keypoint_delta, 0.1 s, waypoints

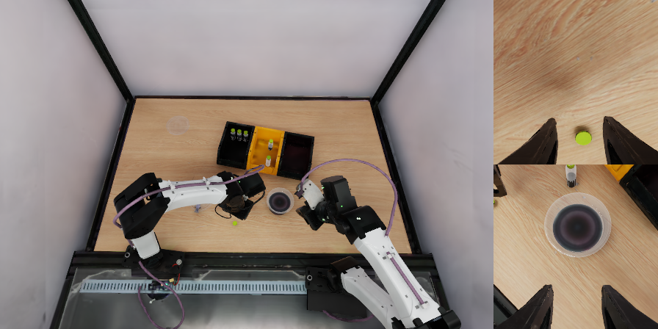R 182 808 300, -38 83 42, 73 -1 68, 35. L -25 920 331, 8 99 9, 87 -2 -48, 31. Camera 968, 0 87 49, 100 0 0

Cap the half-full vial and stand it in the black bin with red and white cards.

R499500500498501497504501503 L493489477489502502495500495
